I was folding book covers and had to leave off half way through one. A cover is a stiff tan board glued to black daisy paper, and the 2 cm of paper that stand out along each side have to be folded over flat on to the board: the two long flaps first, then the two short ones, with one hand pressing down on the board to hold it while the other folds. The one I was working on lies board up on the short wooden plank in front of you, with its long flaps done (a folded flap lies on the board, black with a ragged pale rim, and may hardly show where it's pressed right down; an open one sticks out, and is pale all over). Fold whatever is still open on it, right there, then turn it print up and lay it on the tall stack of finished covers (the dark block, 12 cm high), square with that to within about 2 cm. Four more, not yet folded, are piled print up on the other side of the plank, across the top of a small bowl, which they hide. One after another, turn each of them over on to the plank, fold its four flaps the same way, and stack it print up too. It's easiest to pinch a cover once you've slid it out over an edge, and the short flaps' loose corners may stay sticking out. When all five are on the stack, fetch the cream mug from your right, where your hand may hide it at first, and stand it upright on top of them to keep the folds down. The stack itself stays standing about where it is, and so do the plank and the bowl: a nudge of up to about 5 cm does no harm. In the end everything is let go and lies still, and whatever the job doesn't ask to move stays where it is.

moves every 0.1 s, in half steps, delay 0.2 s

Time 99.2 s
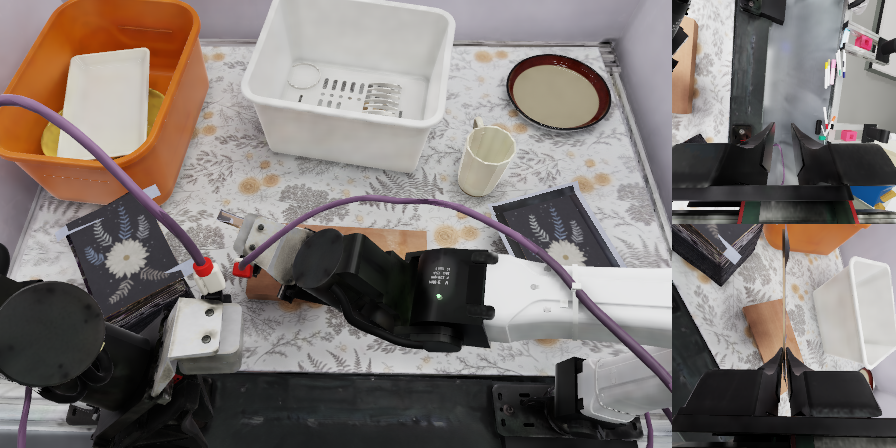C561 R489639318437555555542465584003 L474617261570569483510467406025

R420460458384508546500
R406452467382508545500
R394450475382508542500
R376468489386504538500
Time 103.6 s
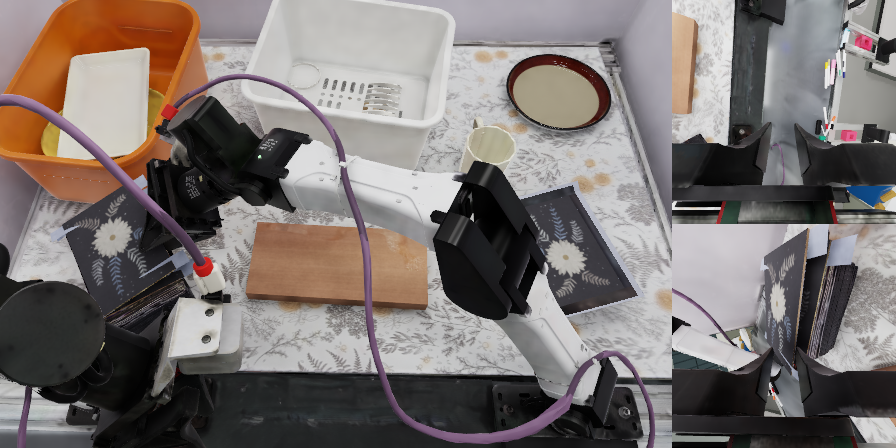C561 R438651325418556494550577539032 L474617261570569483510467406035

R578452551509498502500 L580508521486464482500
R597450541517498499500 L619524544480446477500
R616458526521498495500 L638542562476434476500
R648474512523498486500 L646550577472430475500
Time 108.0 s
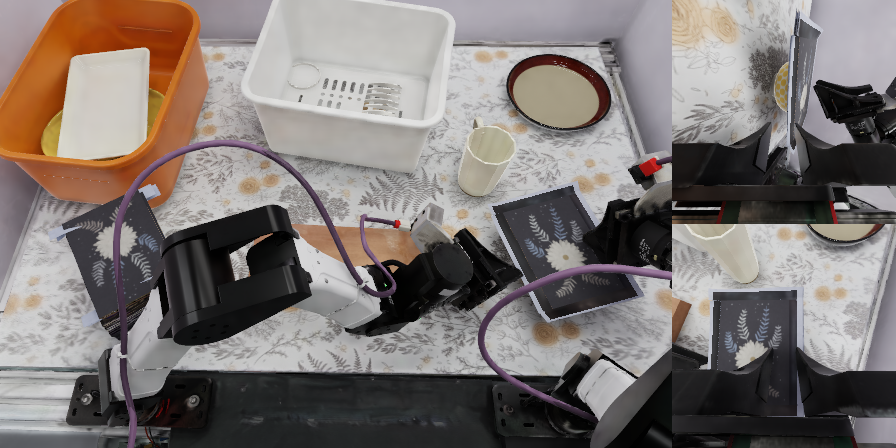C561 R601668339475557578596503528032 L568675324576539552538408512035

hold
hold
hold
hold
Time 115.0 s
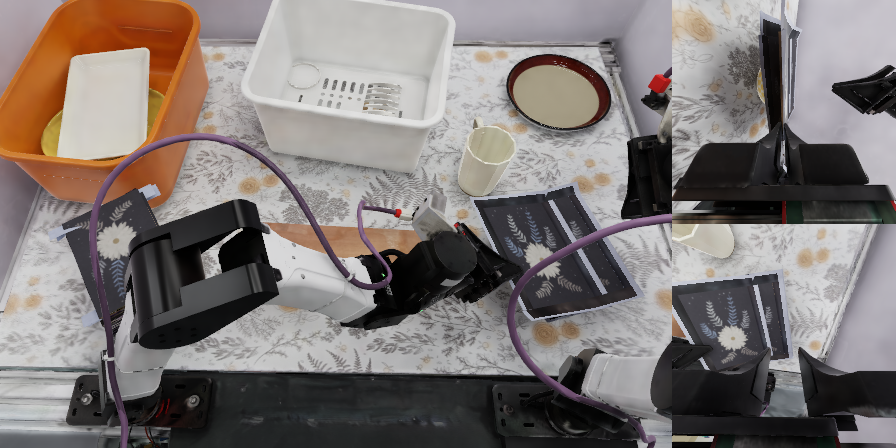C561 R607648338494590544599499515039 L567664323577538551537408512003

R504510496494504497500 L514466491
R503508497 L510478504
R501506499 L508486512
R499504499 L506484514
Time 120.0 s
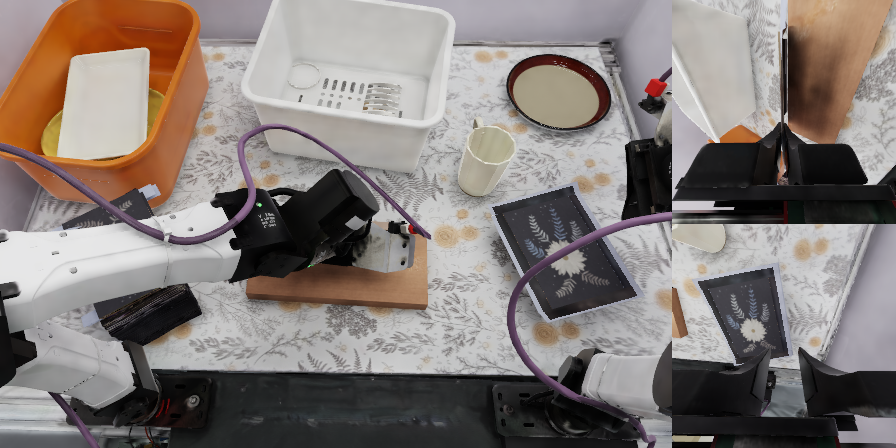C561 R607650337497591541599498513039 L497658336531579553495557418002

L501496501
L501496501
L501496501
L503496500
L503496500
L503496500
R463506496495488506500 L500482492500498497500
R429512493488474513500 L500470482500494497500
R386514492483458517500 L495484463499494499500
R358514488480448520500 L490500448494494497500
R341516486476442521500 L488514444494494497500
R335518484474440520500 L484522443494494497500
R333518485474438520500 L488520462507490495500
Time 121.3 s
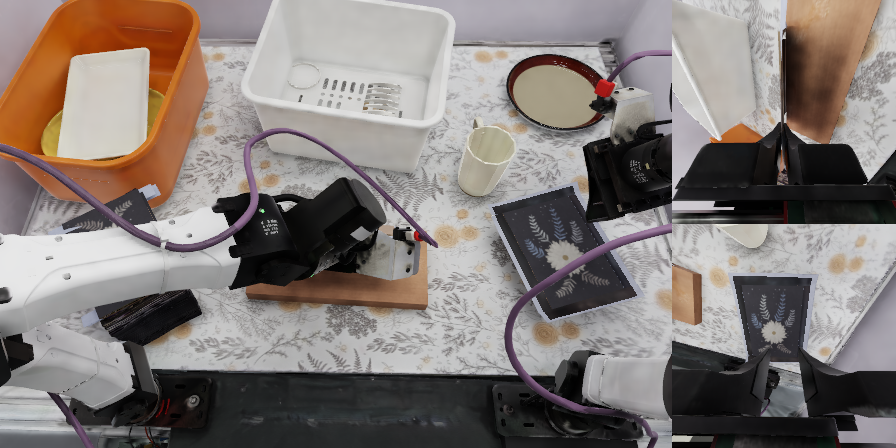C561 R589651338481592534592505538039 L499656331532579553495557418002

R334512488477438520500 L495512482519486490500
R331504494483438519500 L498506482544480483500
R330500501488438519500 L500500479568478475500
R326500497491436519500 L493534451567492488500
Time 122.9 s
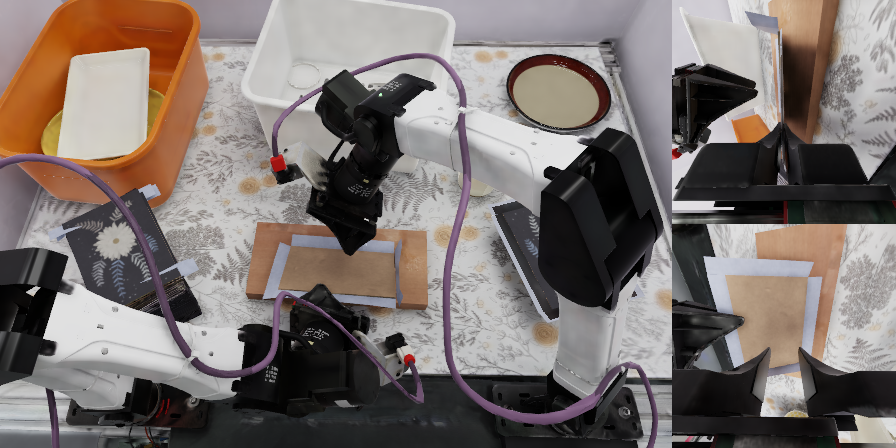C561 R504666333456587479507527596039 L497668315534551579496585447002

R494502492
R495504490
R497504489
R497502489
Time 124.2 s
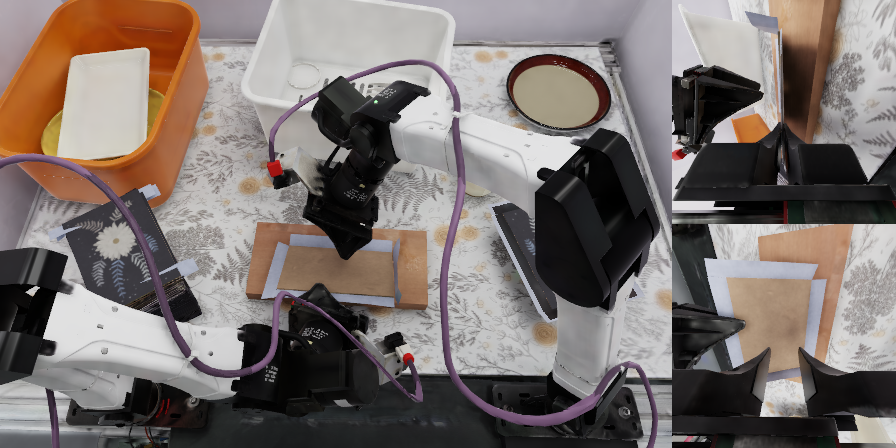C561 R502667332456587477506528596039 L497668315533551579496585447002

L500504497500498497524
L504514493500498494520
L508524485499498489500
R491508498506502503500 L509540481499498489500
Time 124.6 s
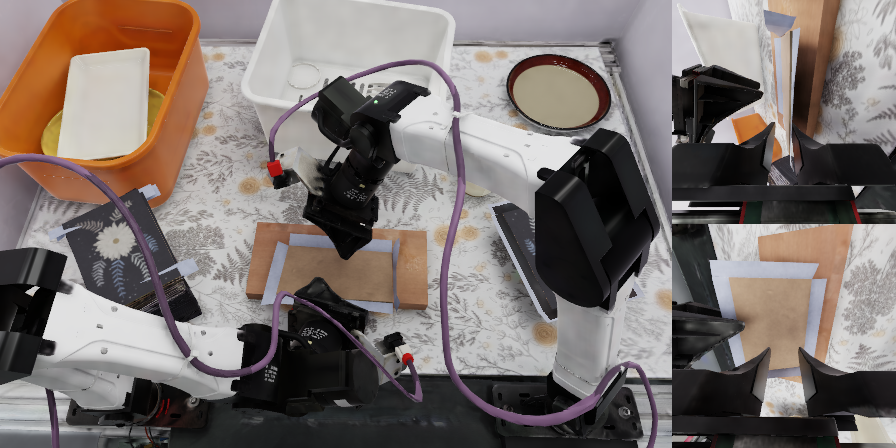C561 R502667332456587477506528596039 L497668315533551579496585447025

R484516494510504507500 L512554478501498490500
R486528482509504505500 L513558479500500492500
R483526483512502508500 L510556482501500490500
R484514491513502509500 L506546484501500493500
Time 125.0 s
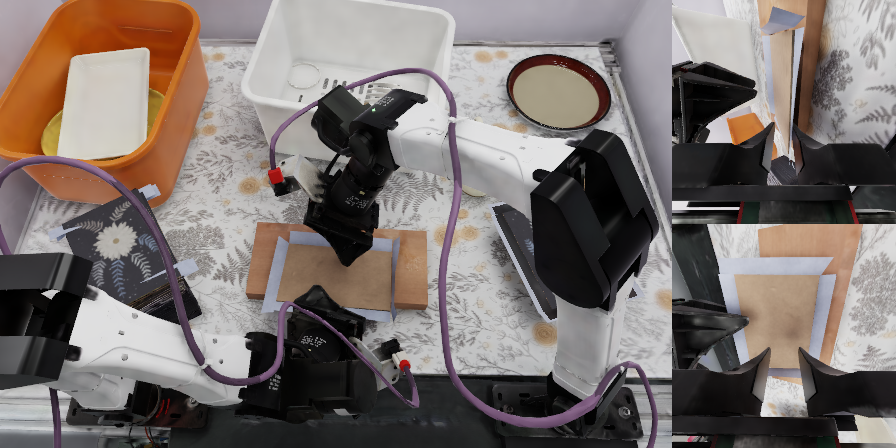C561 R503672328458587474508532595039 L496675313532552579495584447025

R484508499515500511500 L505538483503498494500
R486504506513500509500 L503524481501498496500
R488506511512500508500 L500512482
R489500512510500507500 L506502478501500496500
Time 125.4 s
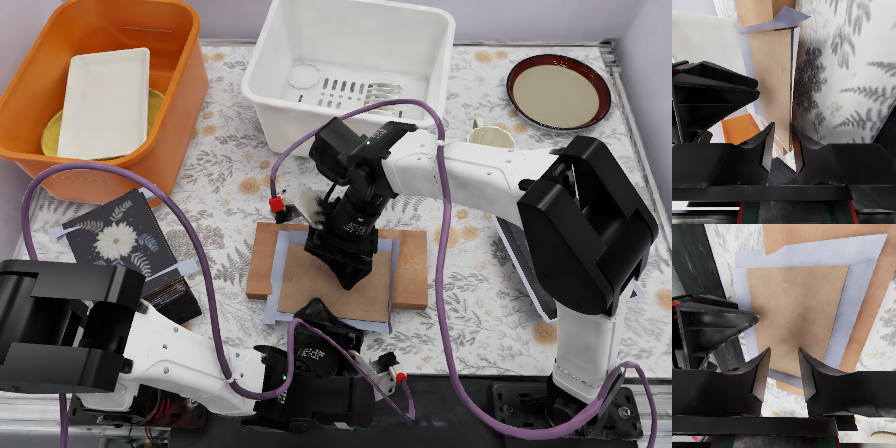C561 R503678323459587473507533594039 L495682311531552579494584447025

R491498513509500505500 L509498475501502496500
R492494512509500505500 L509498481
R492494512509500505500 L512496487
R492494512509500505500 L512496492
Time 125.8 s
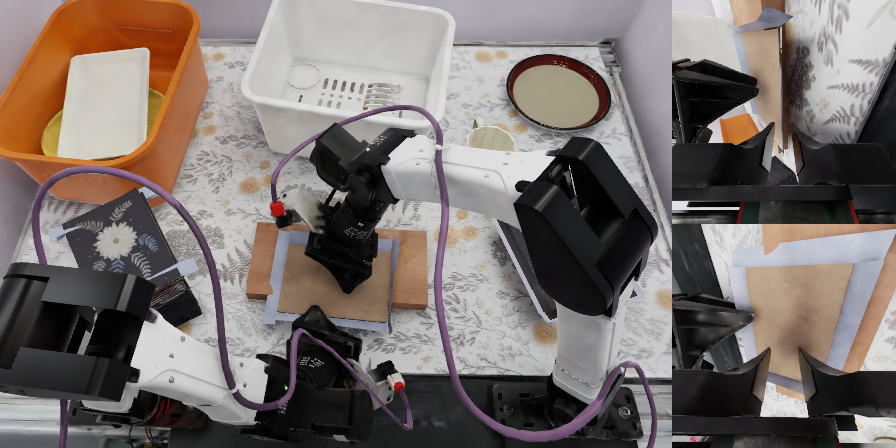C561 R503679323458587473508532594039 L495683309532552579494584446025

R492494512509500505500 L514494494
R492494512509500505500 L514494494
R492494512509500505500 L514494494
R492494512509500505500 L514496494
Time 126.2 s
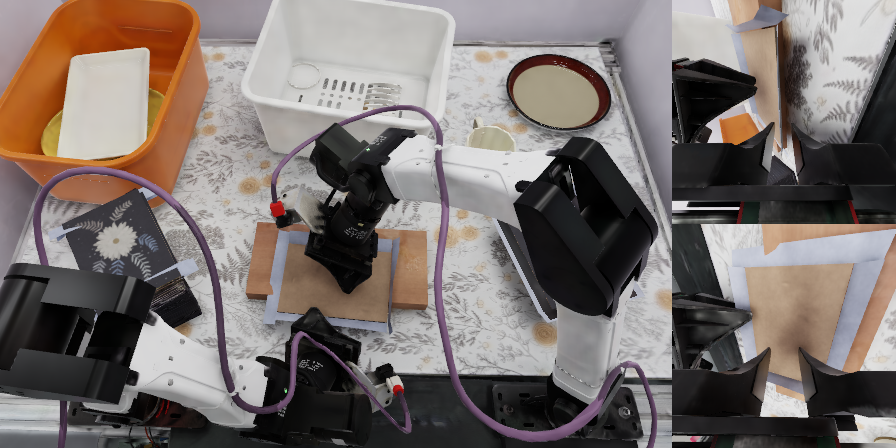C561 R503679323458587474508532594039 L495683309532552579494584446025

R492496512507500504500 L511498497
R496496510506500503500 L507500498
R500496506
R504496501
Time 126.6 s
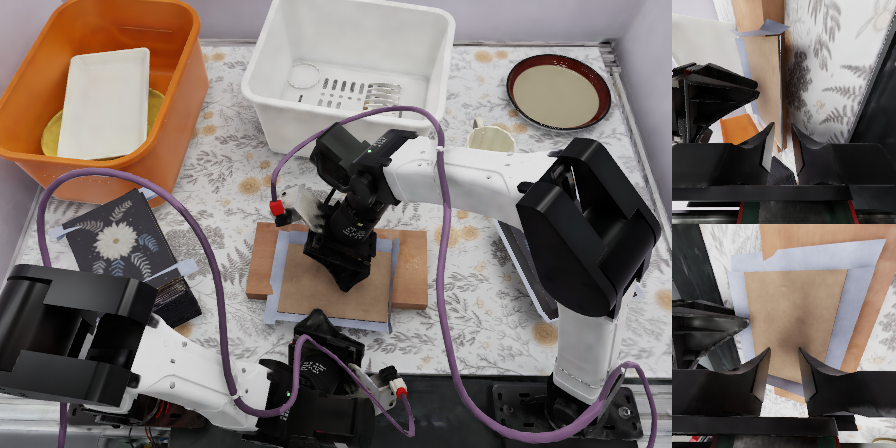C561 R502679325456586476507530595039 L496682308533551579495585447025

R504496498
R505496497
R505496497
R505496497
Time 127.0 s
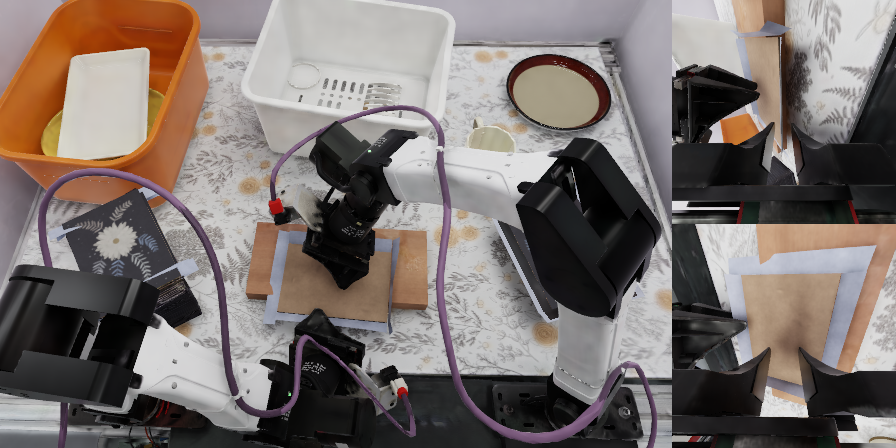C561 R502679325456587477507529596039 L496682308533551579496585447025

R504496496
R504498496
R503500497
hold
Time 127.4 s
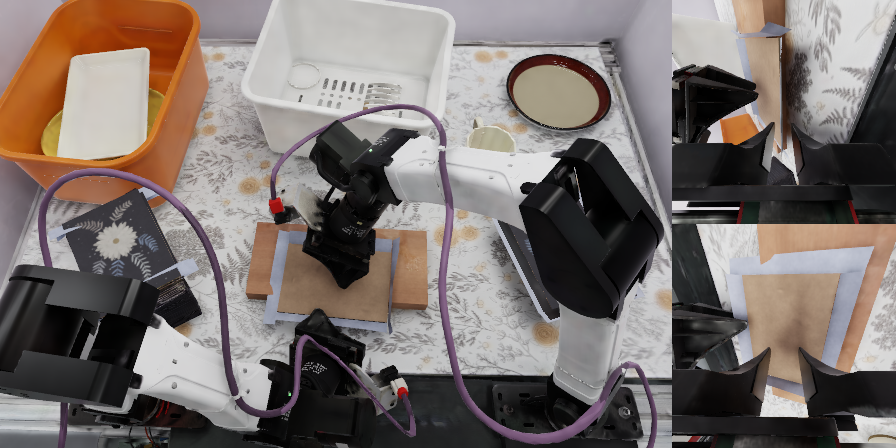C561 R502679325456587477507529596039 L496682308533551579496585447025

hold
hold
hold
hold
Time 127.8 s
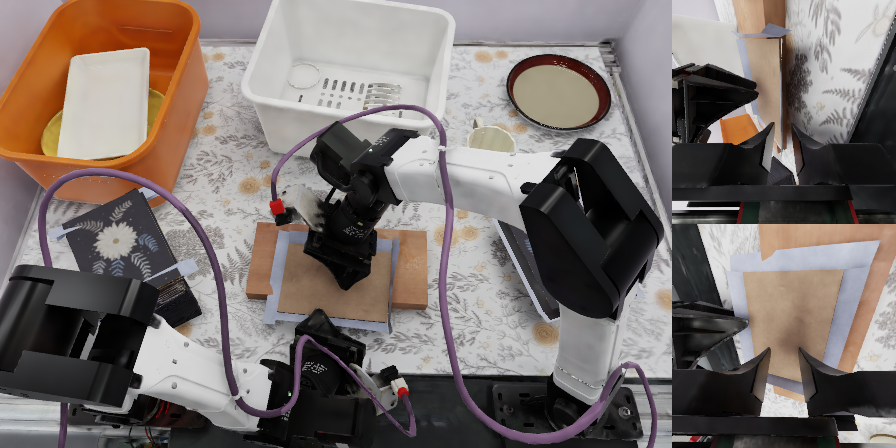C561 R503679325456587477507529595039 L496682308533551579496585447025

R496510504 L494486497500500503500
R495520506501500501500 L490472493502500504500
R495526506 L497462497500502506500
R496532504 L504456504499504501500
R499532501 L504468520
R501530499 L502484531499506501500
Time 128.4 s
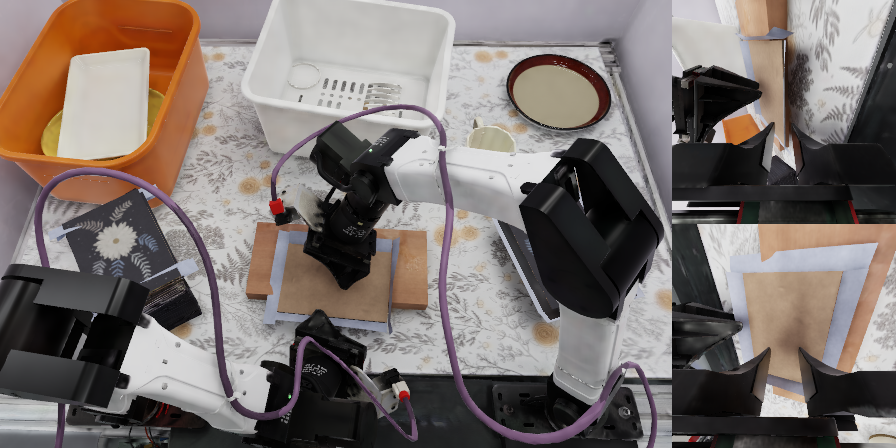C561 R502679325456587477507528596039 L497678307534551579496585447025

R501530499497500497500 L499498540499504501500
R503530497 L500504543
R503526497 L493520534499502501500
R503520497 L490532526
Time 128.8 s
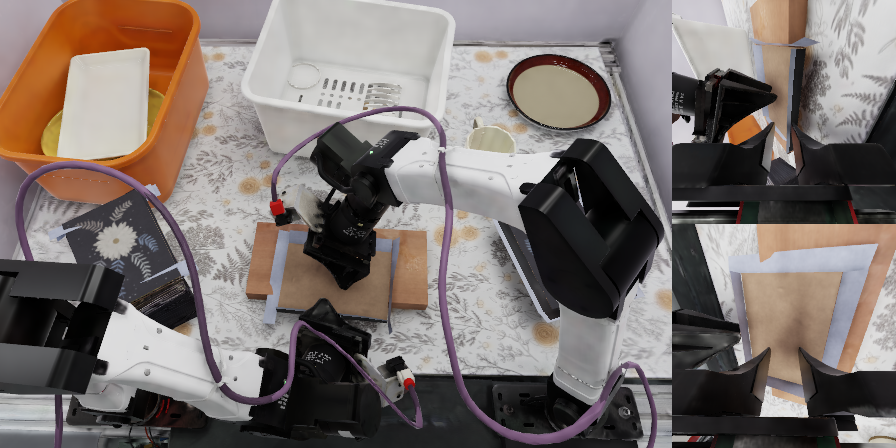C561 R502679325456587478507528596039 L498676312534550580497585448026

R507516493496500496500 L482542514495502509500
R509512490494502492500 L475548507495502514500
R513474485494504492500 L485514502494504513500
R515436481494506492500 L493484499493506510500
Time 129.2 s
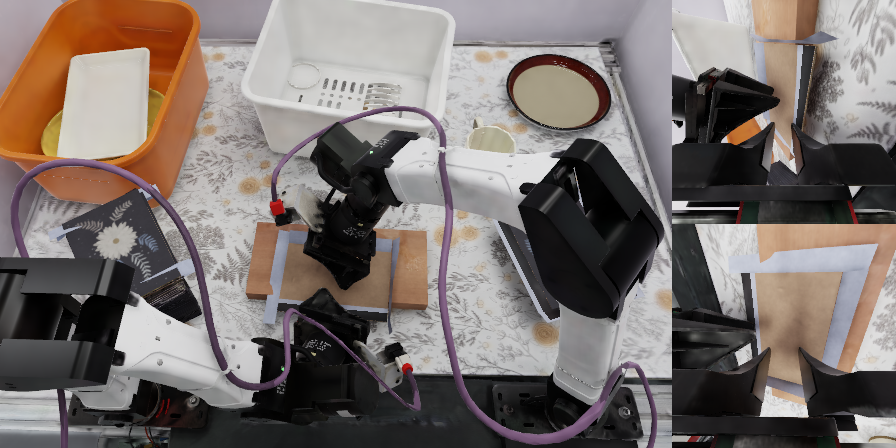C561 R502679325456587478507528596039 L498678315533549581497586449026

R515426516496502496500 L506474511493508505500
R509422559497498503500 L524464524494510495500
R503458596503500508500 L520484534496506496500
R508504611503504505500 L511508536
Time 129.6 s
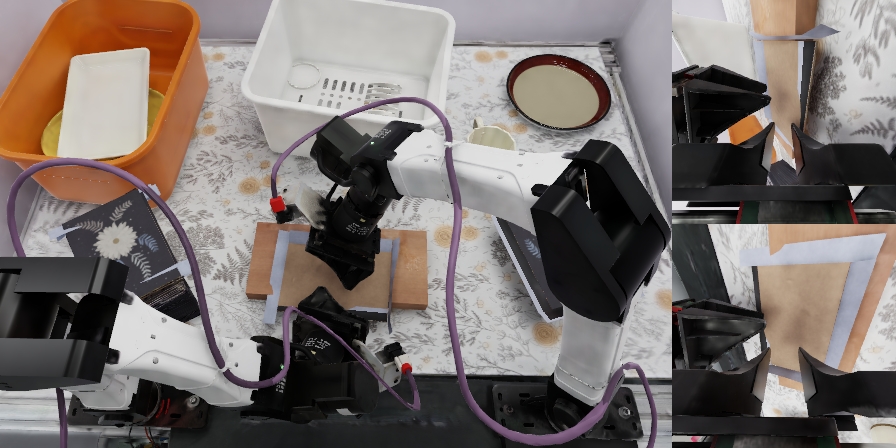C561 R503670326457587477507529596039 L498675316534550580496586448026

R508558575497506500500 L507518522497504500500
R499580540494504497500 L503526511496502502500
R496570507493502499500 L496528502496502504500
R500562494493500499500 L490528499495502506500
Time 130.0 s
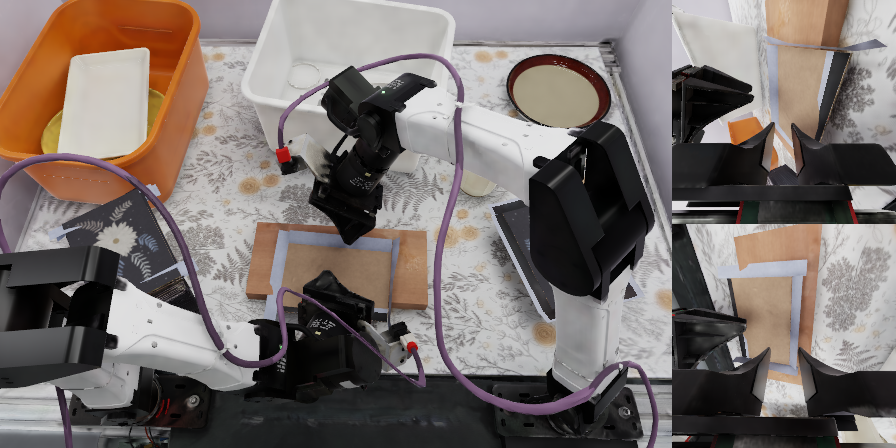C561 R504671340455587481510526596039 L500675321534548581499586449026

R501552493493500499500 L492520500496502504500
R498540496493500499500 L492516500495502503500
R496532499 L492516500495502503500
R496530499 L492514500496502502500
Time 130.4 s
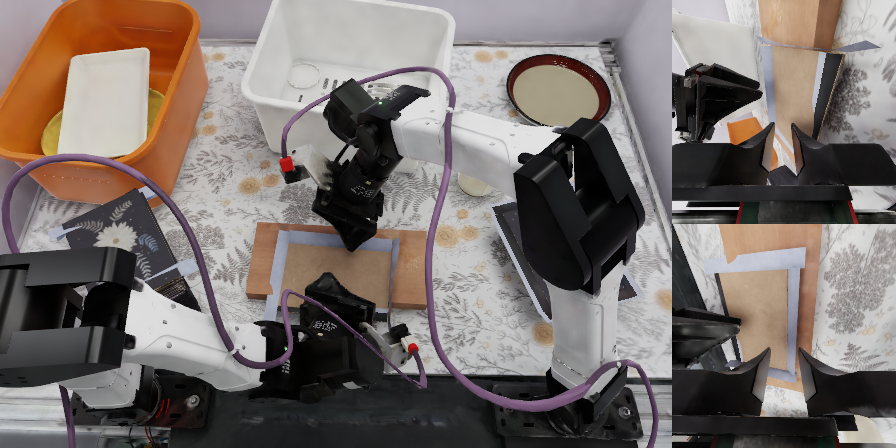C561 R505675339456587480510527596039 L500676321533549581497586449026

R496528499 L492514500
R496528499 L492514500
R497526497 L490514499495502503500
R498518496 L490512499496502504500
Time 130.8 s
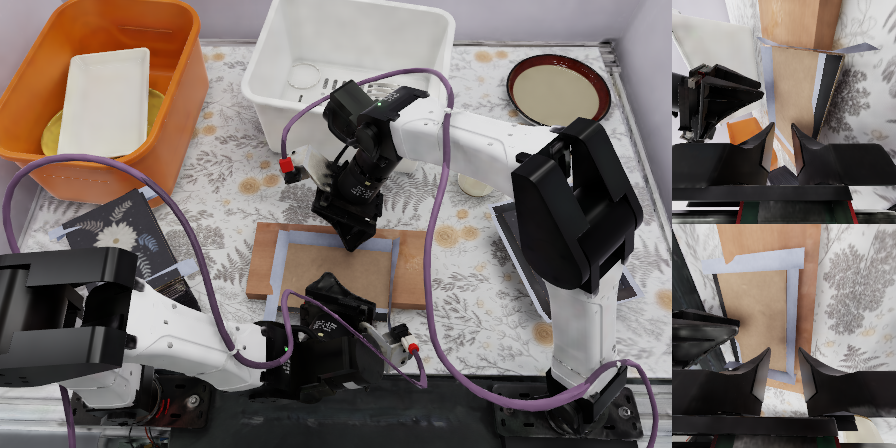C561 R505677340456587480510527596039 L500677321534549580498586449026

R497506497 L496508499
R497496500 L496504499
R497494500
R500496500
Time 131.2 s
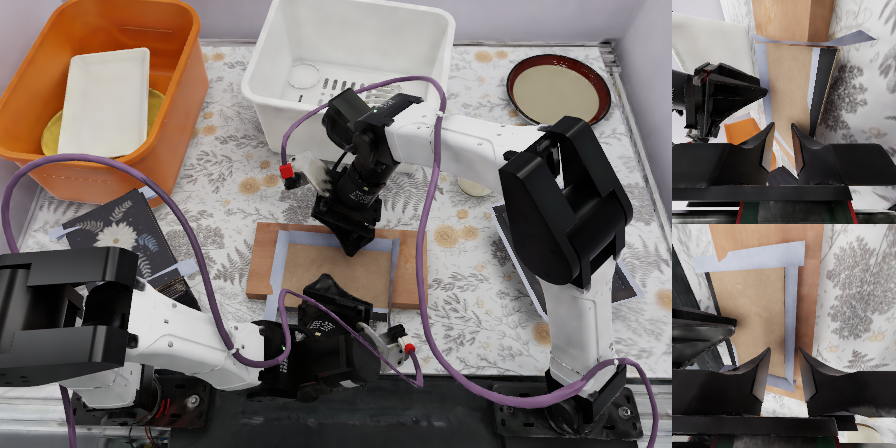C561 R505679339456587478510529595039 L499678321533551579496585447026

hold
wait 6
R497492500501502501500 L501506501500500497500
R496488499503504503500 L504514501
R495486493 L503520500
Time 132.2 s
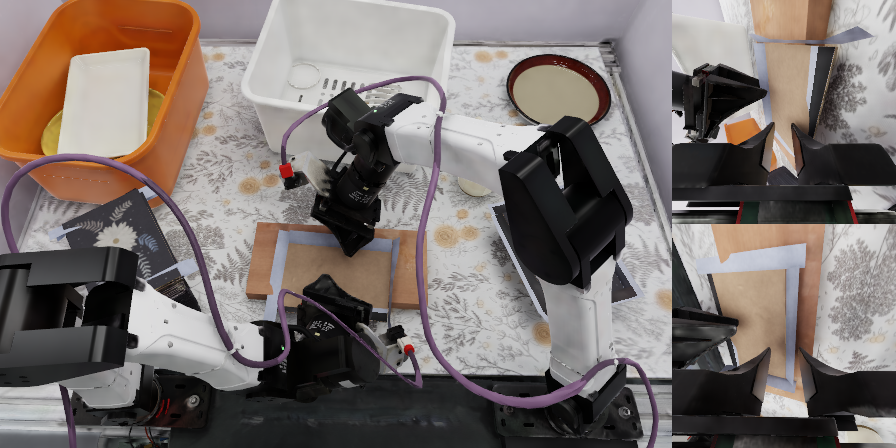C561 R504679339456587478510529595039 L499678321534551579496585447026

R496482486 L501526499
R496474478503504500500 L500528497
R497464470 L497530497496502504500
R490466469507502501500 L494530495495502506500
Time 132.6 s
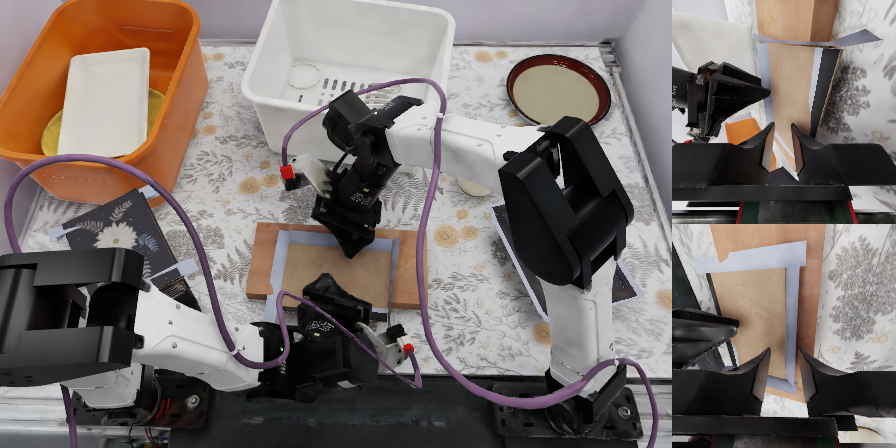C561 R505680338456587478511530595039 L499678322534548581499586450026

R487474467507504504500 L495532493493502507500
R488488471507502504500 L494528492492502509500
R492500476506502503500 L494524492492502509500
R499516480500502497500 L488524492491502513500
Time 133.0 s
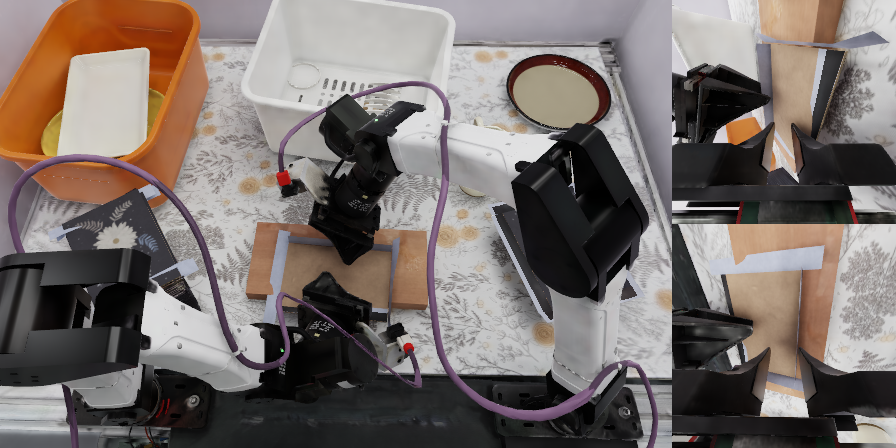C561 R503677333455587479510528596040 L499678322534547582500587451026

R505530486497504492500 L484524491491502516500
R503492494500504494500 L478496488491498516500
R500458500501506499500 L472470486492494515500
R495458490504506501500 L457462461495496512500
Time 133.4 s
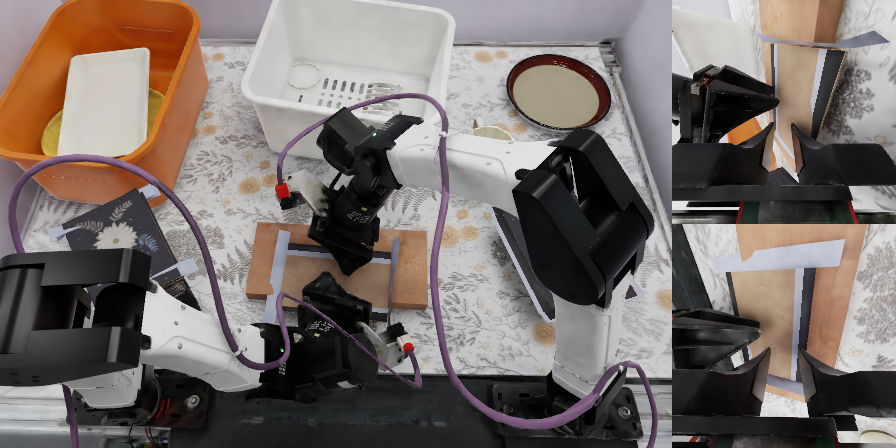C561 R504679331455587478510529595040 L498678322533547582498587450025

R489460479506506503500 L451456440499496504500
R485470468507504504500 L434468436502508510500
R489486458506502503500 L409486446505516521500
R497506470503502500500 L385498464510516525500
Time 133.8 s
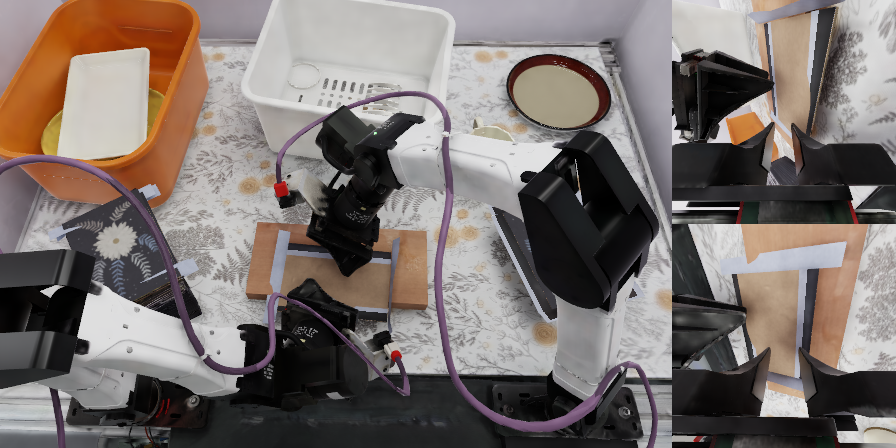C561 R503676328455586478510529595040 L492674314533553578493584446025

R501518487501502499500 L379500470510514525500
R501514501 L413508468509516511500
R502510504 L441518466507516501500
R503508503 L482534484507516498500
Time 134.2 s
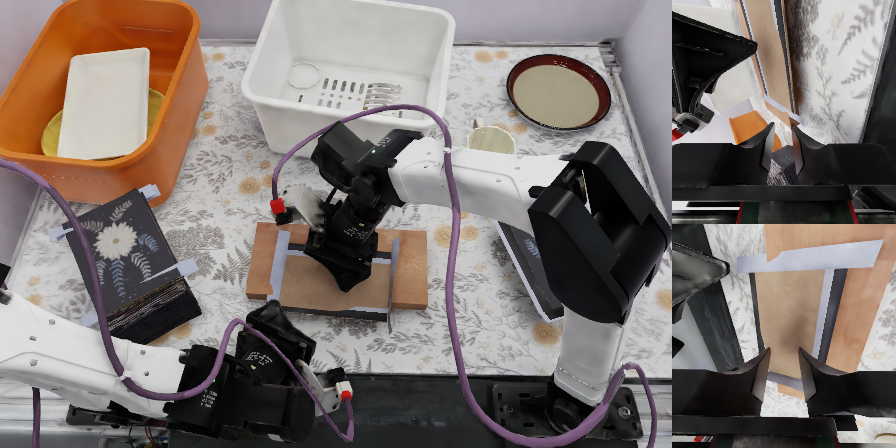C561 R502677323455586477509530595040 L477675307537556574479583448025

R503504503 L520540499504514496500
R500500506 L538526523505508494500
R500500506 L547514534505508494500
R500500506 L545500537504508496500
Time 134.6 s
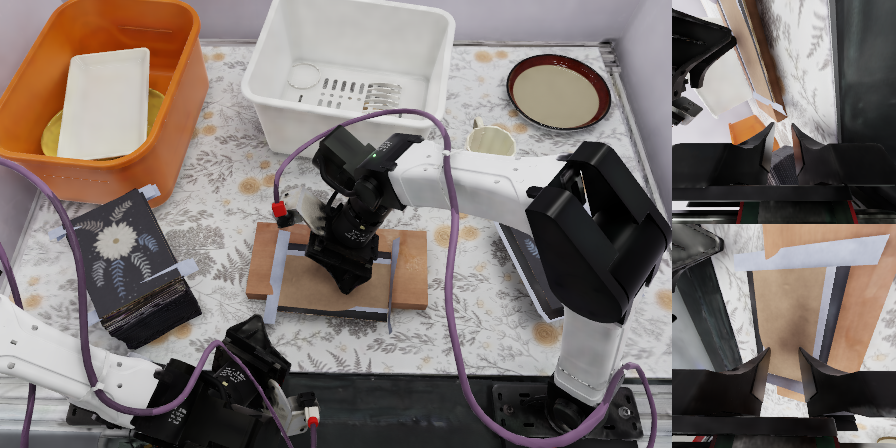C561 R503679323455586477509530595040 L473682306541556572473583451025

R502500504 L542492537503506494500
R502498504 L534490531504506496500
R502498504 L526494525503504497500
R502496504 L518496519501502499500
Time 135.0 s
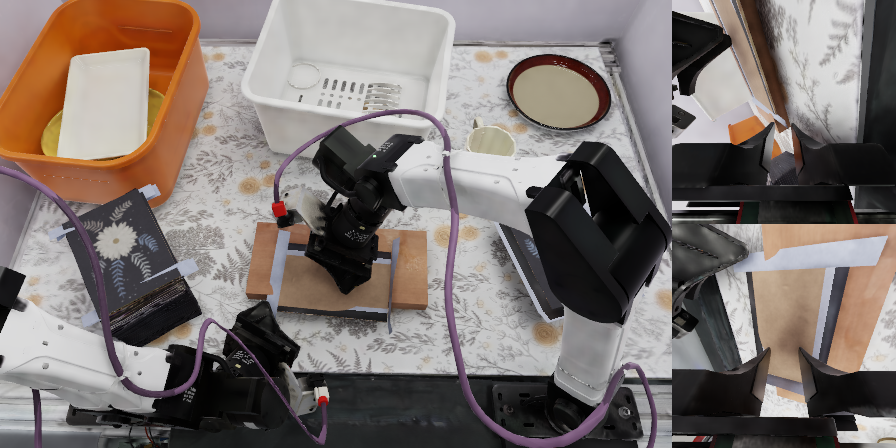C561 R503679323455586477509530595040 L475684313539555574474583451025

R502496504 L514498515501500499500
R502496504 L512496508
R500496503 L513496504
R500496503 L513496501
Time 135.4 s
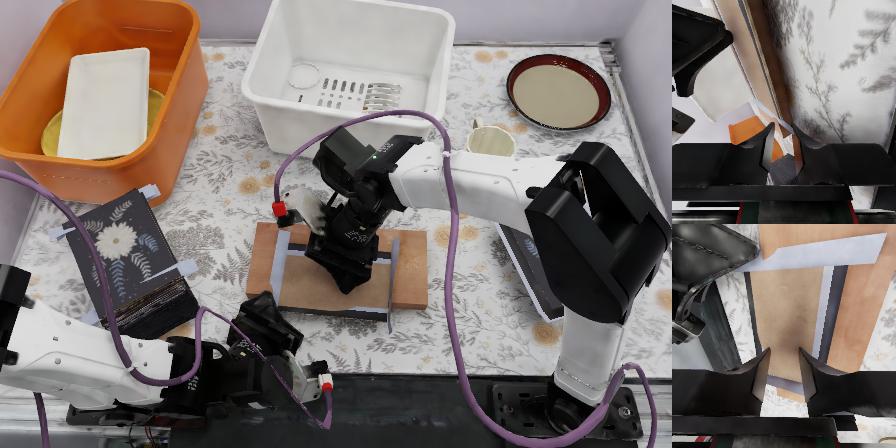C561 R503679323455587478510529595040 L475684316538555574473583451025

L511496499
L511496499
L510496498
L508496500
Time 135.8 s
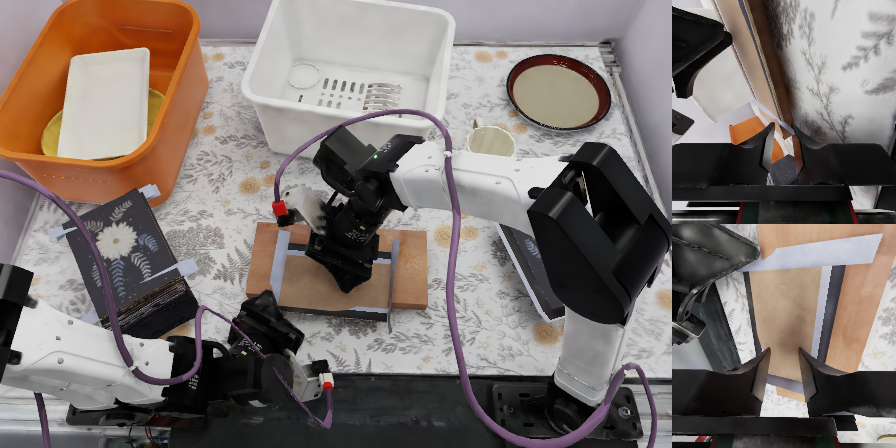C561 R503679324455587479510529595040 L476684316538555574473583452025

L508496500
L508496500
L507496498
L506496500
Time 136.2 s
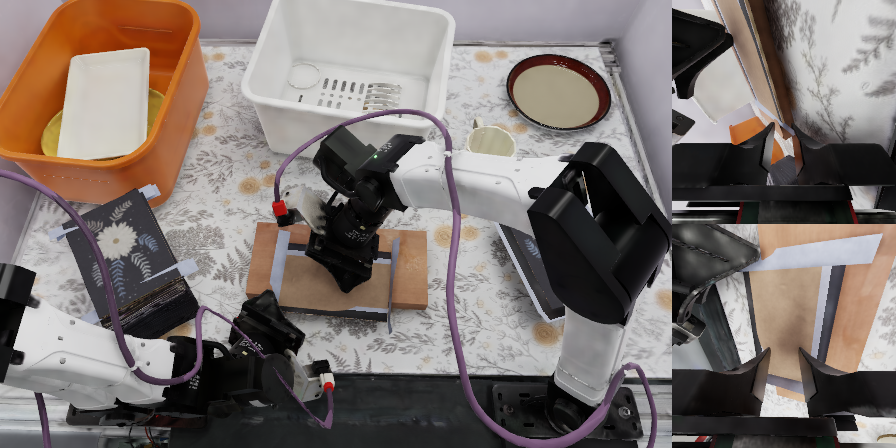C561 R503679324455587479510529595040 L476684316539555574473584452025

L504496501
L504496501
L504496501
L506496500
L506496500
L506496500
L503496500
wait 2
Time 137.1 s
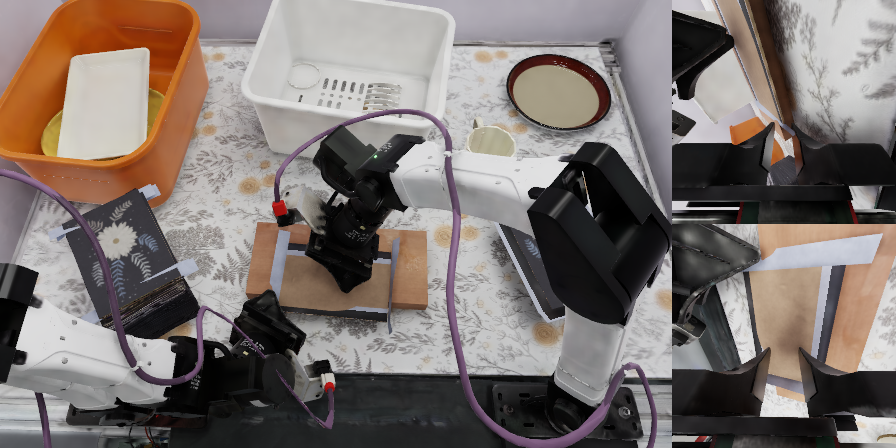C561 R503679324455587479510529595040 L477684316539555574473584452025

hold
R497508500 L497484500500498506500
R495520503 L493470499499498510500
R496524502 L504456498500502506500
R499530501 L511454499499504501500
R500532500 L532466512501504496500
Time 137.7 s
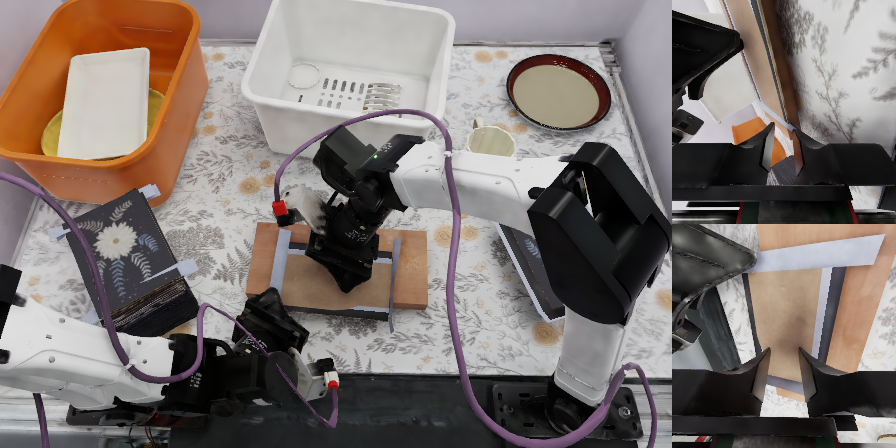C561 R503679324455587479510528595040 L478679316539555574474584452026

R501534499497500497500 L557470524501504490500
R503534497 L567480527502502489500
R505534494496500496500 L565492526501500490500
R505528494496500496500 L550508516501502493500
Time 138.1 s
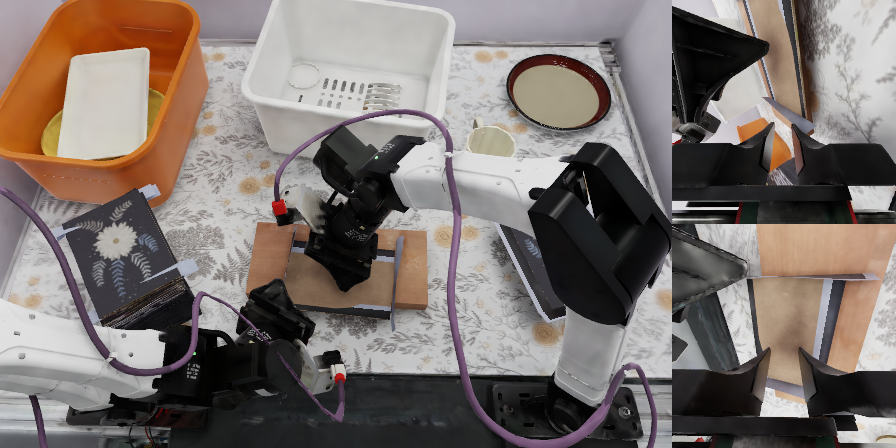C561 R502679324454586480510528596040 L483674318541553574477585452026

R505524494494500495500 L540516512500502492500
R508518491494500492500 L509532505499502501500
R512514489494500492500 L480546501498500511500
R514490491494500492500 L472522499497500516500
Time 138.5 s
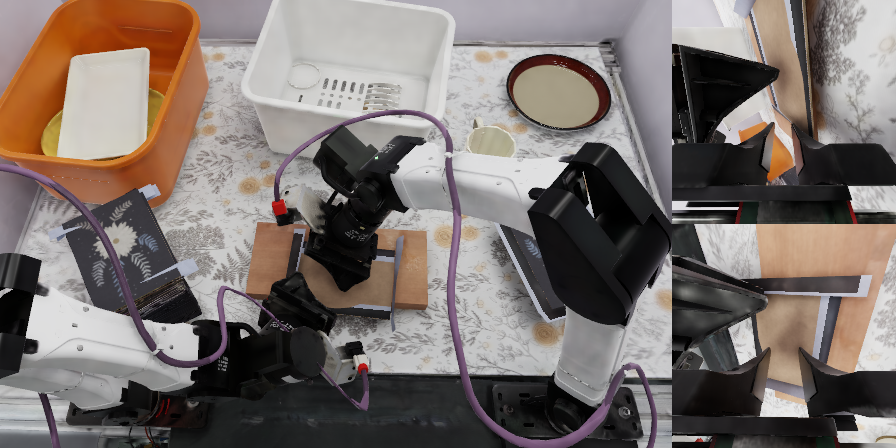C561 R502679324454586480510527596040 L488677320541553574476585453026

R512464492495500493500 L466498496494500519500
R527442497507498495500 L463476496489494515500
R538426502518496498500 L467462498485490508500
R558418501536496502500 L469468502479482500500
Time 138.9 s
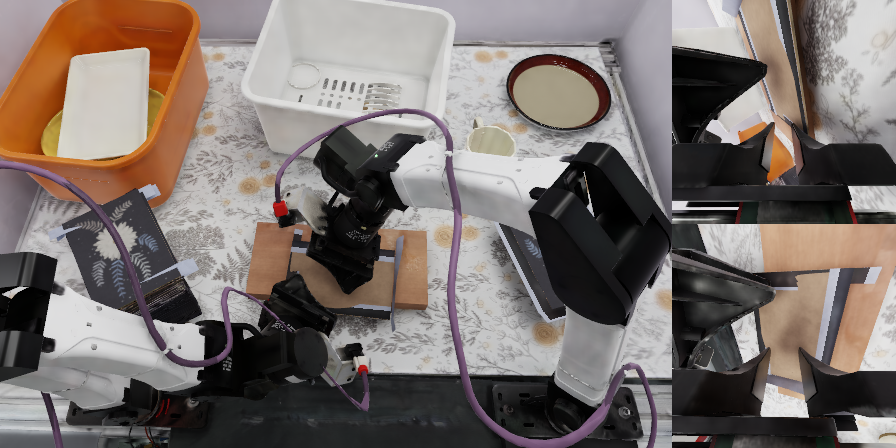C561 R504677323456587478511529595040 L486676320538556574472583452026

R571422499548496506500 L460484502470478497500
R589442488552500501500 L458504502460474494500
R588456485555502501500 L465512501454474488500
R579466493561504501500 L472522499447470485500
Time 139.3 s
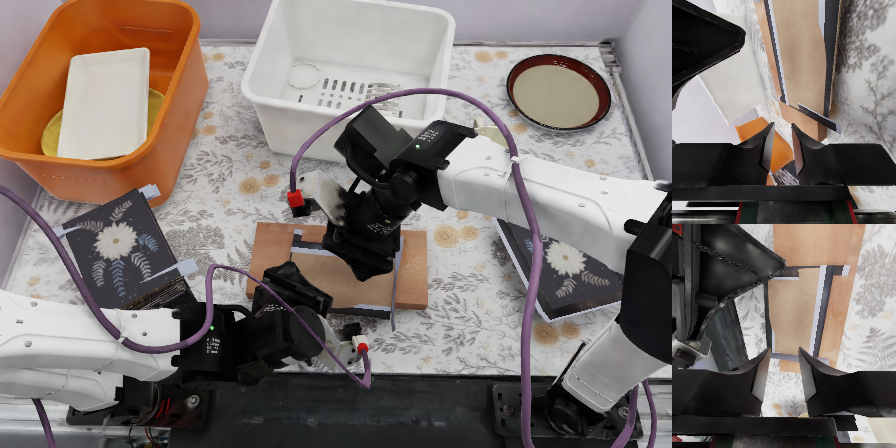C561 R513661321451587495509510599040 L484669322535560572482580442026

R573470496565504499500 L476530494442466483500
R562476502572504495500 L483532492435458482500
R556480510579504493500 L488530489431452481500
R535494518578506484500 L501526487431450487500
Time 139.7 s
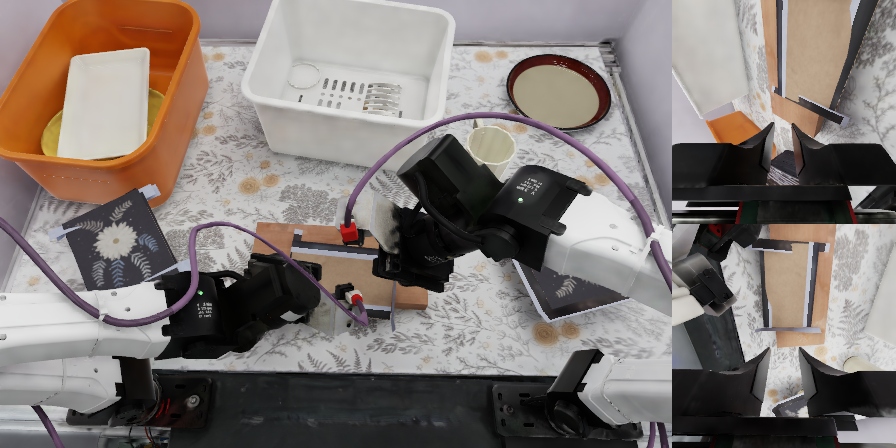C561 R526653316449583521510481598040 L481668325530572563501566425026

R521506524575508479500 L510520482433452488500
R499518534572512473500 L526518477437456489500
R488526538571516472500 L532516473440458489500
R479530535575514470500 L541514469438460485500
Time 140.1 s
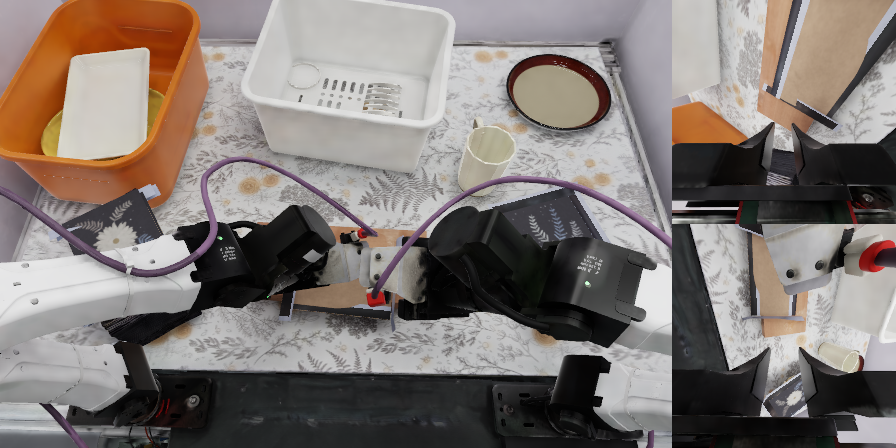C561 R529652313452575546503449586040 L484669328523585548526542413026

R472528534579512474500 L549510466437460481500
R473536524577506477500 L557504476439460475500
R476544518572504479500 L563500484445462472500
R487556512552502484500 L543526490461472478500
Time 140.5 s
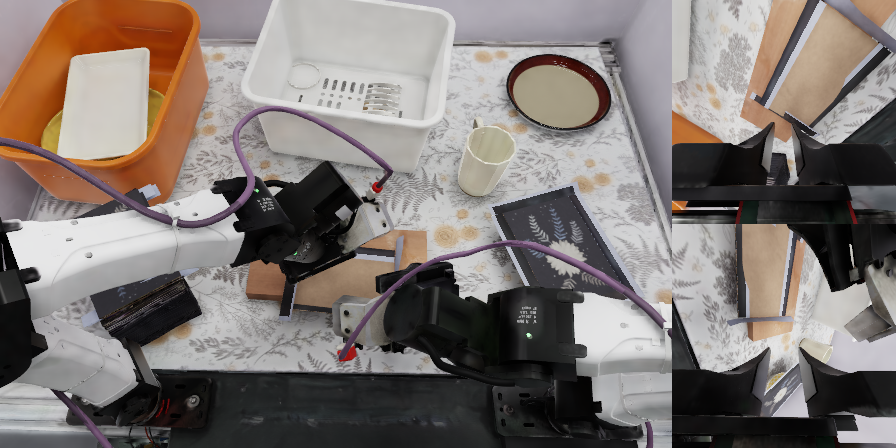C561 R526660314462565566490426567040 L492668328524592531545518412026

R493562507532500491500 L524552494477484487500
R501552511518504498500 L502564489486492495500
R502542513510504501500 L495566488492498500500
R499528513510504501500 L489558485492500503500
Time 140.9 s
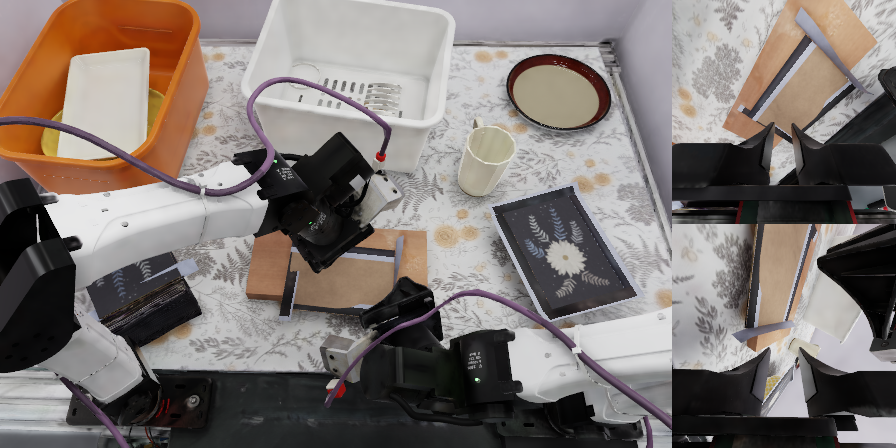C561 R525671314466557575479418554040 L498671329530592523555503416026

R499522513508504500500 L491550486493500502500
R503518511508504497500 L488546484492500503500
R508518512508506494500 L483546483490500505500
R511516512508506494500 L483540483490500505500
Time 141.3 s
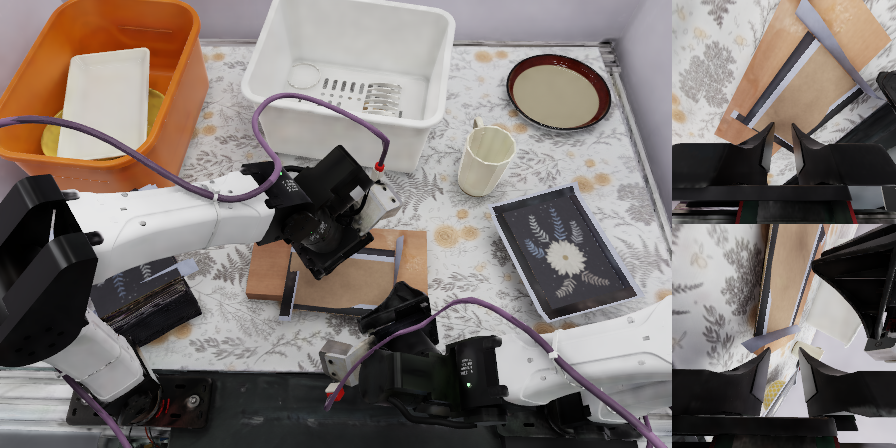C561 R523674314465557575480418553040 L498676329530593523555503416026

R513512512507506495500 L485534481490500505500
R513508512508506497500 L486528482490500505500
R513508512508506497500 L486526482492500503500
R513508512508506497500 L486526482492500503500
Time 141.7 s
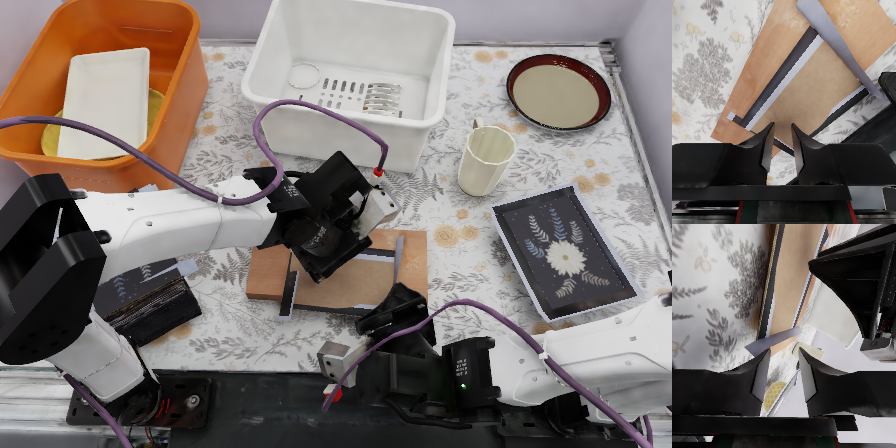C561 R523675314465557575479418553040 L498677329529593523555503416026

R513508512508506497500 L486526482492500503500
R512506511507506495500 L488522484492500503500
R509502508505504497500 L492514491495500503500
R506498505 L498506496
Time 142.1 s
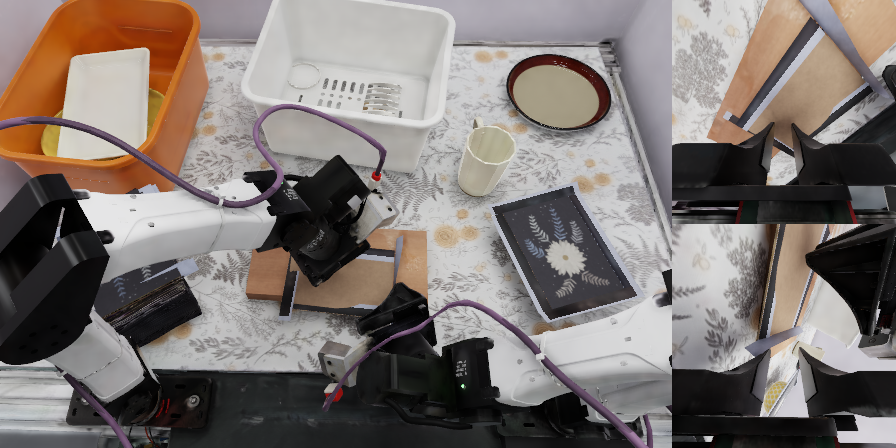C561 R524676315467556576479417552040 L496680327528594520555502416026

R503498503
hold
hold
hold
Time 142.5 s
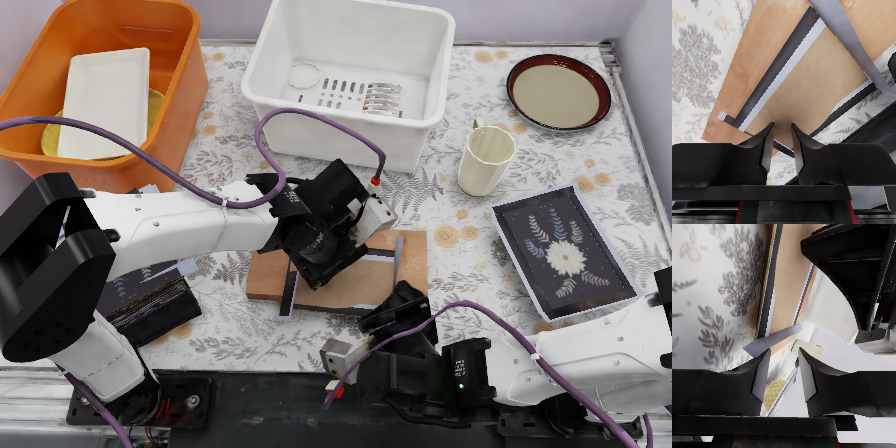C561 R525676315468555577479416550040 L496681327528594519554501416026

hold
R496494502500504500500 L501508501
R492490503501506501500 L504518504501500499500
R482488505 L503522503
R471486506500502500500 L500524503
R455482505497500506500 L499526501500500500500
R448482507496498507500 L499526501
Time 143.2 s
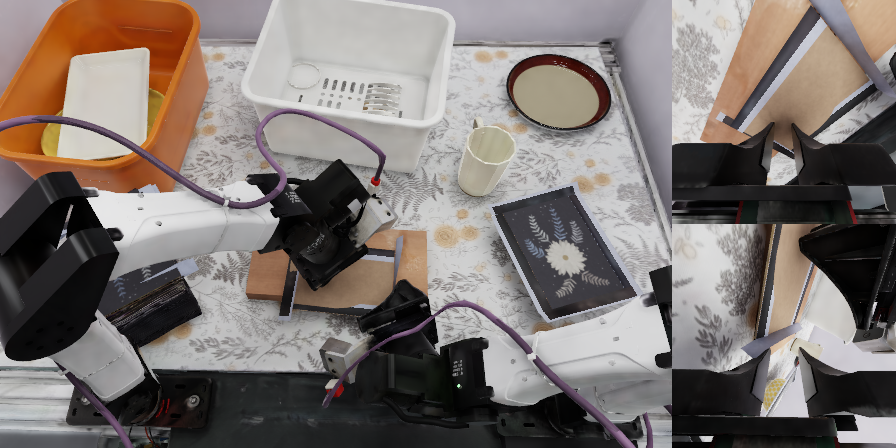C561 R524676316470554578479416550040 L496681327528594519555501416026

R437484511498496509500 L497528500
R430488515498496509500 L497528500
R434502514496496510500 L497524500
R438510509495496512500 L497520500
